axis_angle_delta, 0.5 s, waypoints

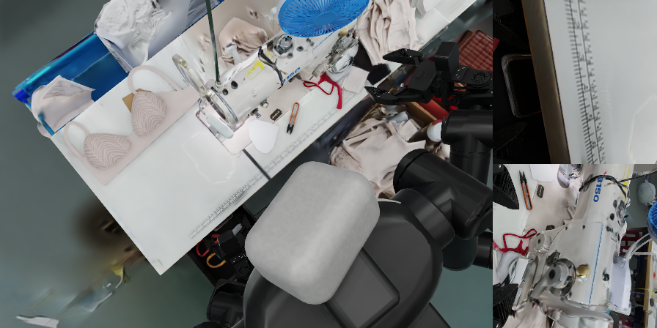R 271 -444 190, 77 28 -57, 34 -94 1, 92. L 231 104 -98, 76 -13 -64, -16 -99 0, 91. Camera 156 56 1075, 14 -11 -99, -61 -79 0

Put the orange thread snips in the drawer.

right position: 0.2 8.9 -5.9; rotation: 0.07 0.36 -0.93 21.9; gripper: 7.2
left position: -6.0 1.5 5.9; rotation: -0.18 0.22 -0.96 1.5; gripper: 9.0
